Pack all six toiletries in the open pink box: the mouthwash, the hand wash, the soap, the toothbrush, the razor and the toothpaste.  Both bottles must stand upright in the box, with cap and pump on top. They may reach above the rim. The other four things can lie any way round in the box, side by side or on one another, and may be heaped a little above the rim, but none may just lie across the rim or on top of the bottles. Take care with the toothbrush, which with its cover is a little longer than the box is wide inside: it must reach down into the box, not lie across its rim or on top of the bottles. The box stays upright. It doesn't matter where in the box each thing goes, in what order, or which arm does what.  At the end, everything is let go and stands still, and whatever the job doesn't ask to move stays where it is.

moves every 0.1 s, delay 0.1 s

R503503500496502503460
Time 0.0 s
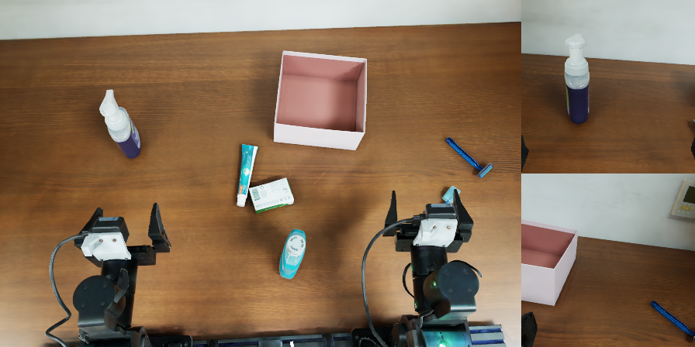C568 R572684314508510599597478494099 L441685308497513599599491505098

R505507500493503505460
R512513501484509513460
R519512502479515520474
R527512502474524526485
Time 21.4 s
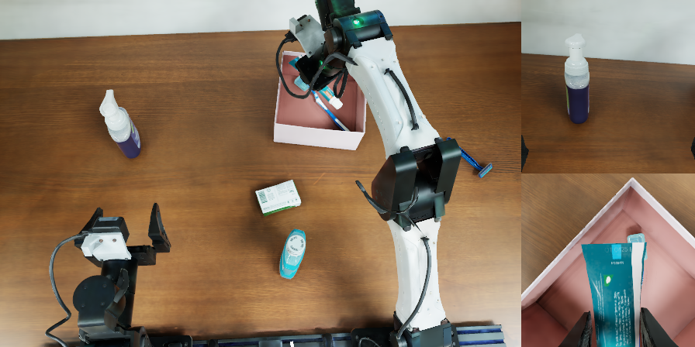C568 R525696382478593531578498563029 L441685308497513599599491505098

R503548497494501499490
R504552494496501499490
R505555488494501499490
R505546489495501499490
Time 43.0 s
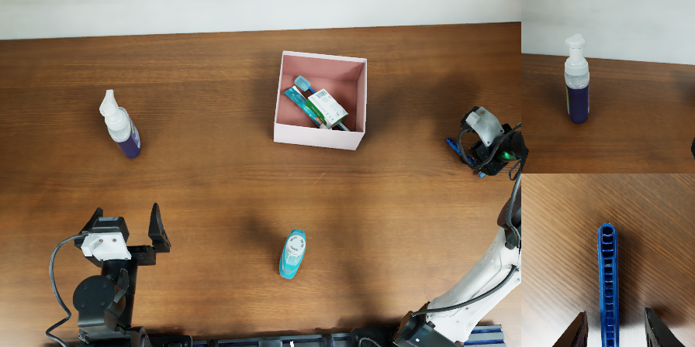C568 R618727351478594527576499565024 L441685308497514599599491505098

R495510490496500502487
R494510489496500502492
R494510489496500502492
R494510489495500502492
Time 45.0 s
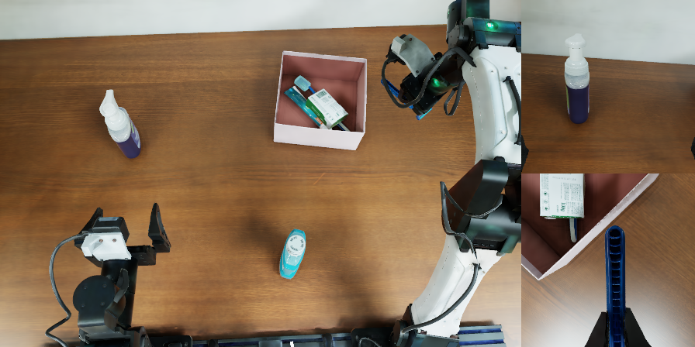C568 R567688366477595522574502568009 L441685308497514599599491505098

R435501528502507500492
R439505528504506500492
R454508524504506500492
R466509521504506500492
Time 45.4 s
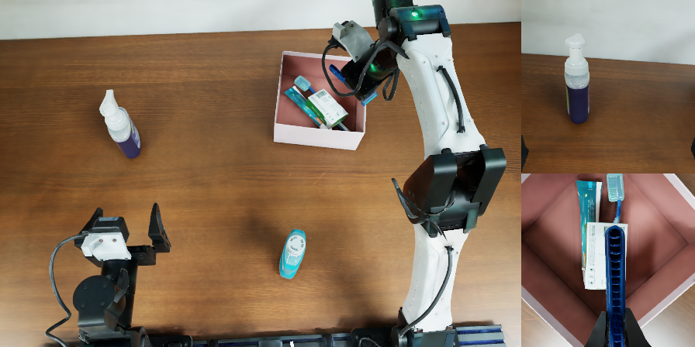C568 R542690374477595523574502567009 L441685308497514599599491505098

R485508514502506499492
R498507510500506499492
R504500508501505499492
R505494507503503499492
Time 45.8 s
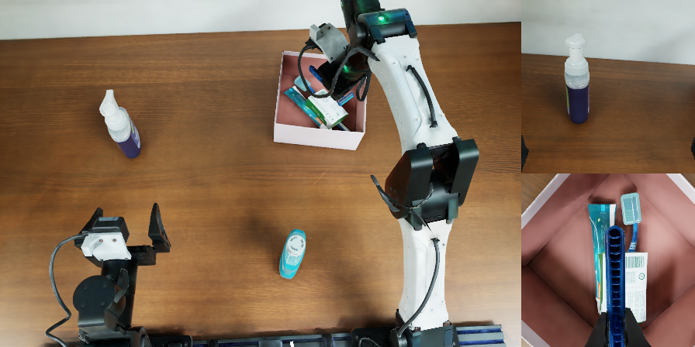C568 R535696377477595522577504564009 L441685308497514599599491505098

R505491506503502498492
R505490506504502498492
R505490506504501499492
R504491505503501499492
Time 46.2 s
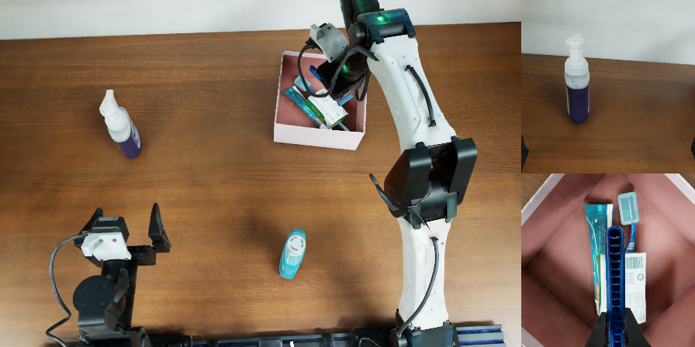C568 R535697378478595522578503563009 L441685308497514599599491505098

R504492504503501499492
R503492504
R502495502
R501495502
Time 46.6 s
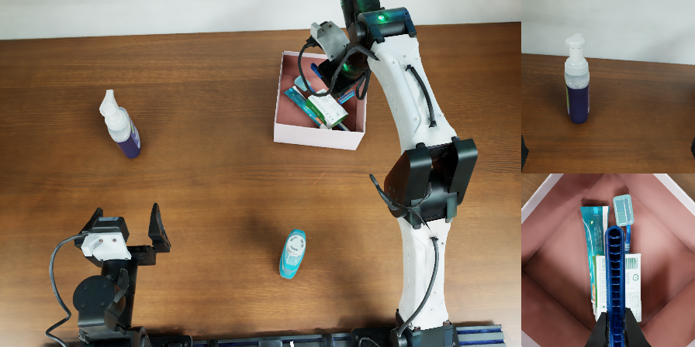C568 R536696378479595524578502563009 L441685308497514599599491505098

R501495501
R500497500
R500497500
R500498500
R500498500
R500498500
R500498499
R500498500
R500498499
R500498500
hold
R500498500
R499498500
R499498500
hold
R500506502
R500515503
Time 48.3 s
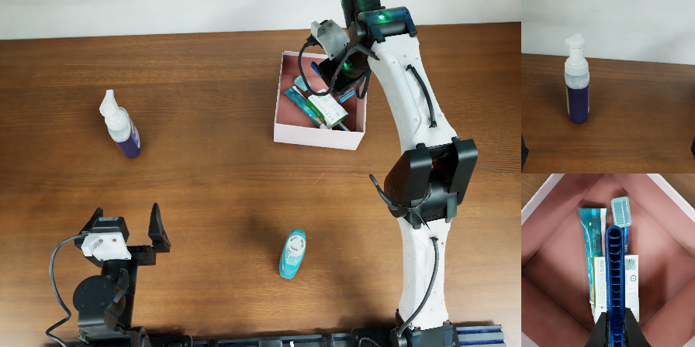C568 R536695379479595525578501563009 L441685308497514599599491505098

R500532501
R501550494496500500492
R502552490495500499492
R501547489495499499492
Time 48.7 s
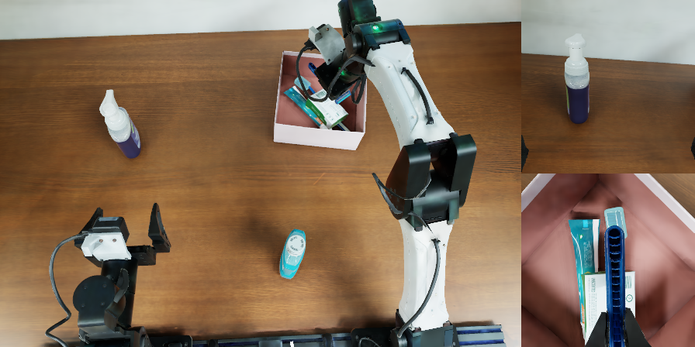C568 R535704382478593528578499563009 L441685308497514599599491505098

R501531492496499499492
R501522494497500500492
R500516495
R501516493496500500492
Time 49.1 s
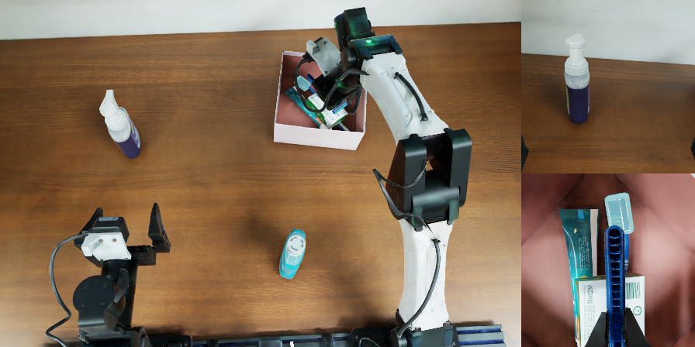C568 R535711381479594528578499563009 L441685308497514599599491505098

R501513493496500499492
R501513493496499499492
R501513493496499500516
R501513493496500500516
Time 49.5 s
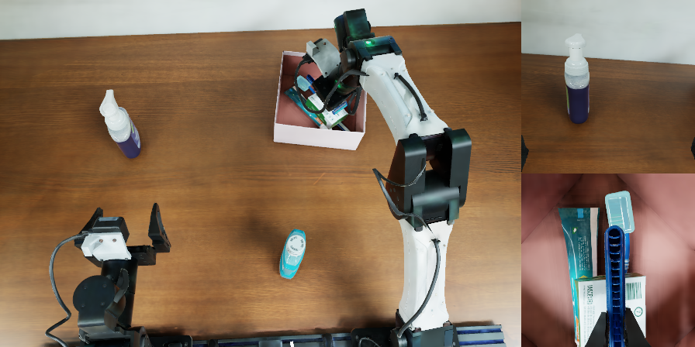C568 R535712381479594528578499563010 L441685308497514599599491505098

R501513493496500500513
R500511495497500500500
R500508497
R500507497
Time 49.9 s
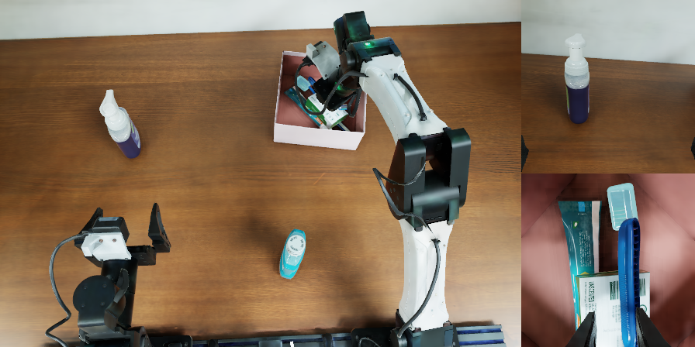C568 R535713380479594526578500563024 L441685308497514599599491505098

R500500497
R500493497
R500472497
R499451498500498501500
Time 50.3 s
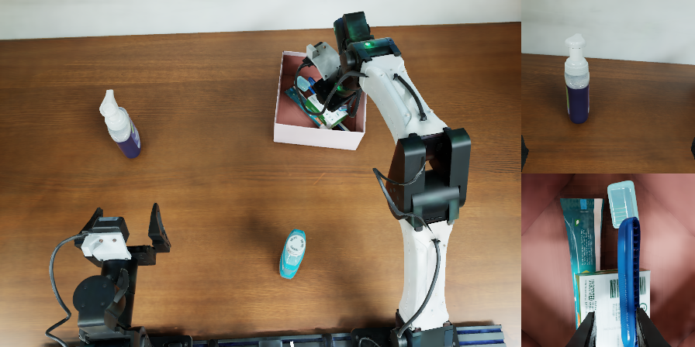C568 R536713378479595524578501563024 L441685308497514599599491505098

R498435495503493504500
R496429490504487507500
R497438467504480511538
R497439454507475515538
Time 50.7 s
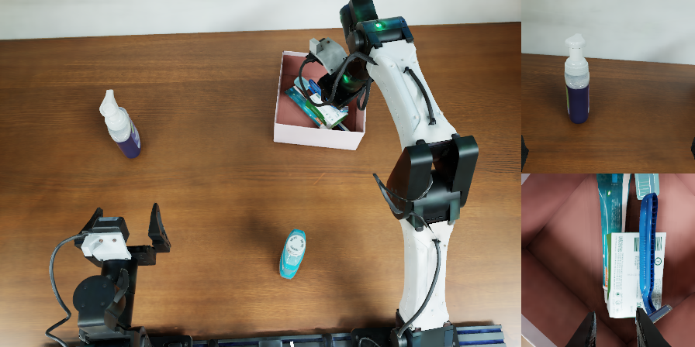C568 R536700371476596513574509567034 L441685308497514599599491505098

R497447436507471519518
R495457429507469522500
R494470425508469524500
R492476425511469527500
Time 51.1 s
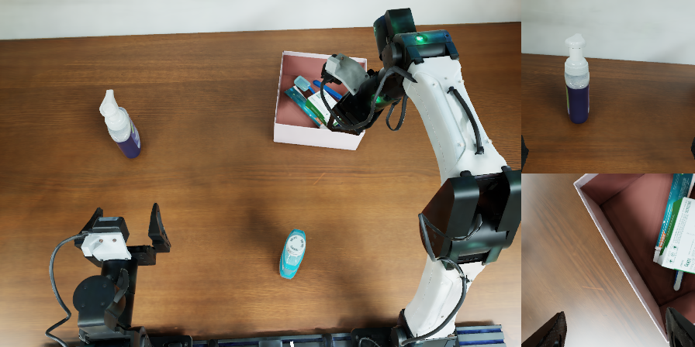C568 R538688350458590506554520582061 L441685308497514599599491505098

R491476425515472529500
R490475427519475530500
R490475428522480530500
R490477429524484530500
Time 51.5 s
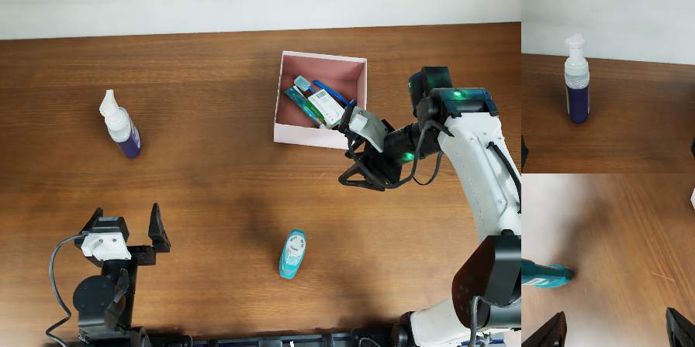C568 R539685322435576498528526592061 L441685308497514599599491505098

R489480434524489527500
R489481439524492524500
R486485451521493519500
R484489462518492516500
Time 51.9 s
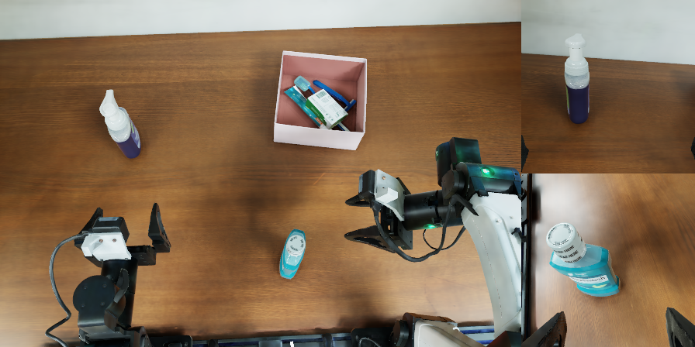C568 R537682298418558504515514598061 L441685308497514599599491505098

R484493479513491512500
R485495491509491509500
R490494499507493506500
R493494500505496504500
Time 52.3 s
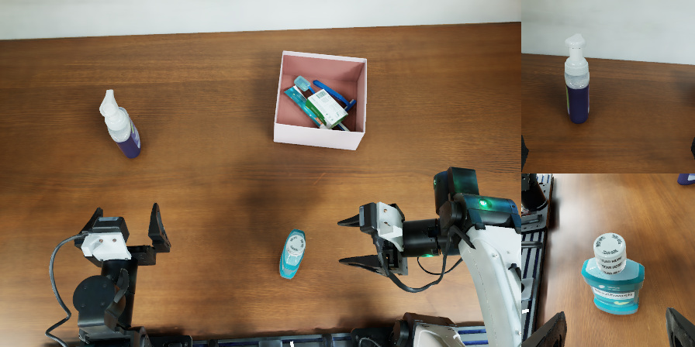C568 R533682290413549503507505600061 L441685308497514599599491505098

R496495501504497503500
R496495500503498503500
R496495500503498503500
R496496500502498503500
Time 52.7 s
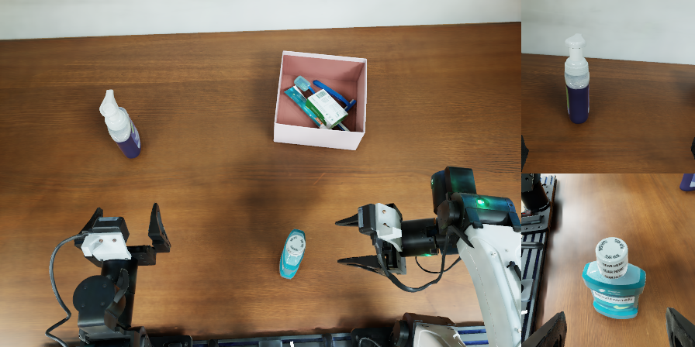C568 R533681290412547503505503600061 L441685308497514599599491505098

R497497501
R499498501
hold
hold
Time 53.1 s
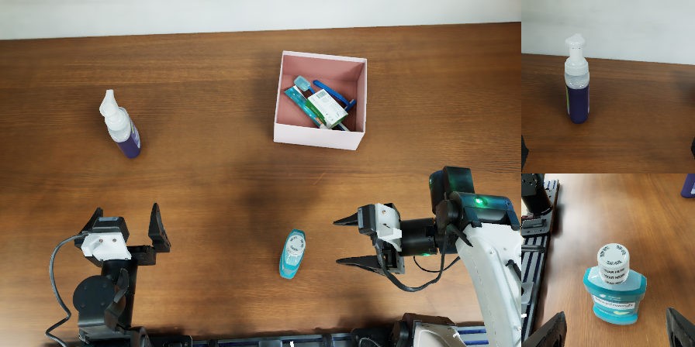C568 R532681290411545502503502600061 L441685308497514599599491505098

hold
hold
R493501502500496496500
R486503504500492493500
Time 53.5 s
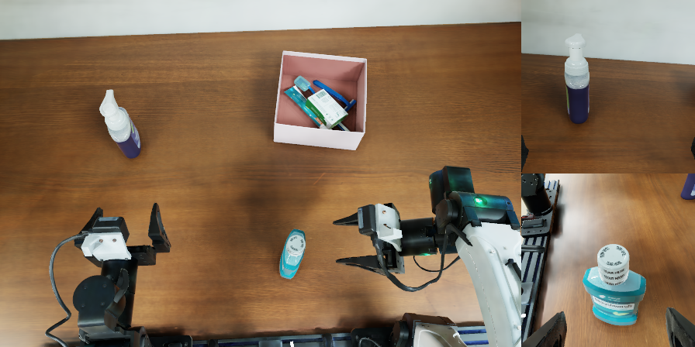C568 R532681290411545501502501600061 L441685308497514599599491505098

R472510505499490489500
R463517506498490487500
R463521501494496488500
R469524499491503491500
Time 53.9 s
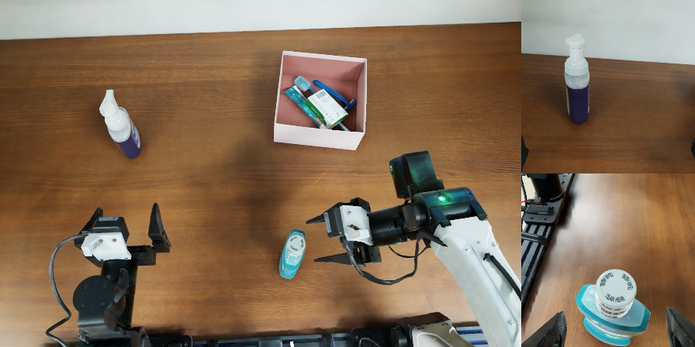C568 R520684292415551490484492598061 L441685308497514599599491505098

R481523497489507493500
R490521494488508493500
R498513497491507494500
R501509499494506495500
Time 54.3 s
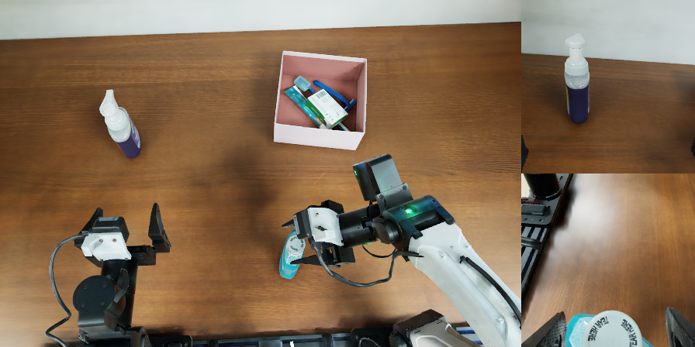C568 R512689291416554488484497599061 L441685308497514599599491505098

R503506501497505496500
R503505500498503497500
R503504500499503497500
R502504500499502497500
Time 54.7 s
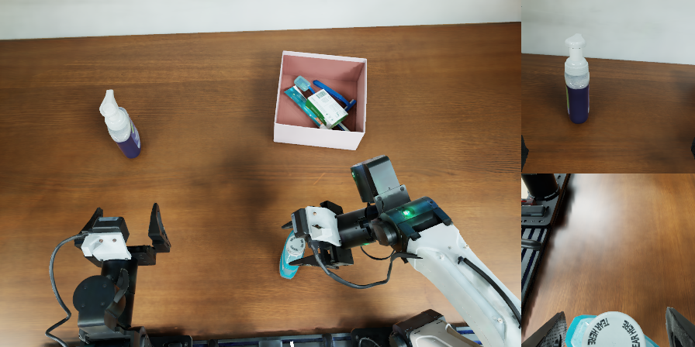C568 R512690291417555488486501599061 L441685308497514599599491505098

R502503500499502497500
R501502500
hold
hold
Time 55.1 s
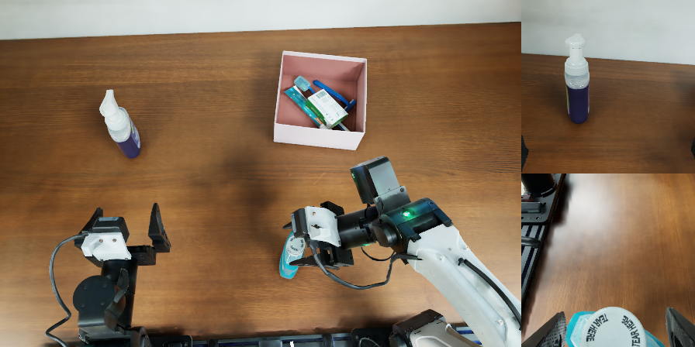C568 R513691291418556489488502599061 L441685308497514599599491505098

hold
hold
R500500500500500501460
R500500500500500501460
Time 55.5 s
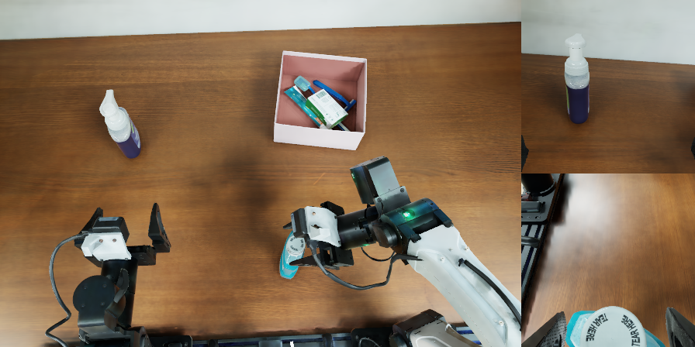C568 R513691291418557489488502599052 L441685308497514599599491505098

R500499500500500501460
R500499500500500500470
R500499500500500500470
R500499500500500501470
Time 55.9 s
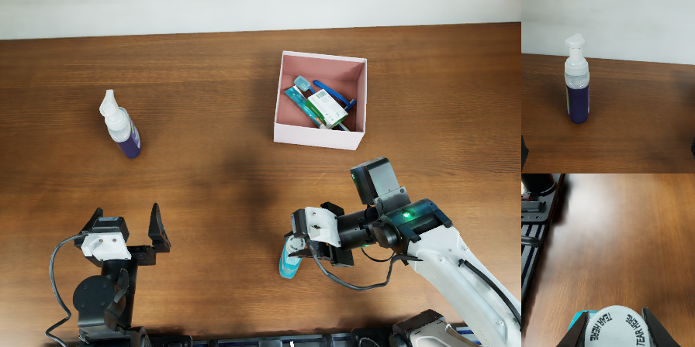C568 R513691291418557489488502599031 L441685308497514599599491505098

R500492501
R500485500
R500464504501505501490
R499443510503510501490
R501425530505518503490
R504418544505524504490
